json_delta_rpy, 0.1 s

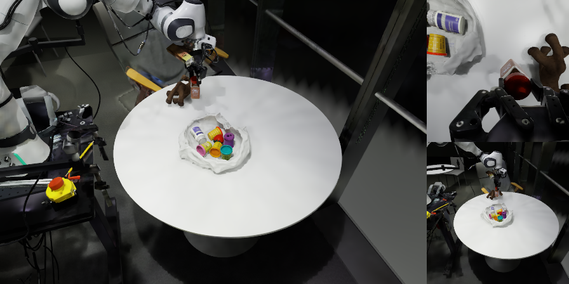R 662 275 186, -2 4 -100, -43 90 4, 44. Camera 452 -835 901, 18 69 -70, 97 -26 0

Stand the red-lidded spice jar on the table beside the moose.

{"arm": {"position": {"x": 0.4, "y": 3.7, "z": -15.6}, "grip": 0.05}}
